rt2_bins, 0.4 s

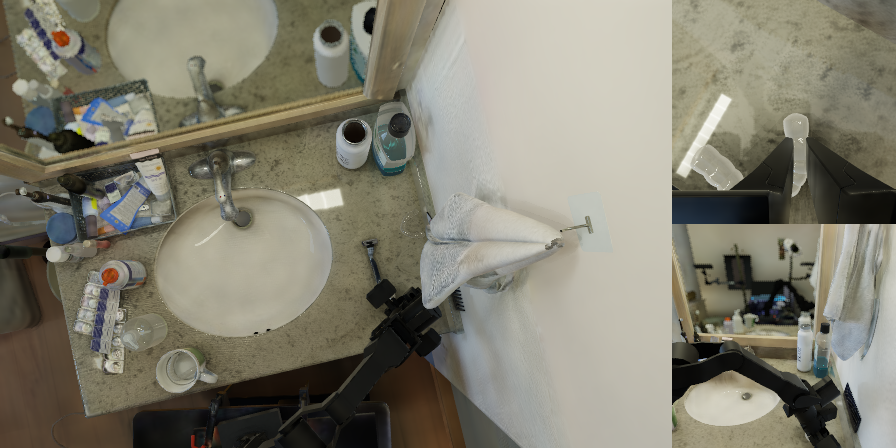R 221 -415 15, 18 -33 -93, -87 -49 0, 5. Camera 358 -273 1400, 7 -2 -100, -24 -97 0

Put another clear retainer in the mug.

0 127 130 141 128 128 128 255
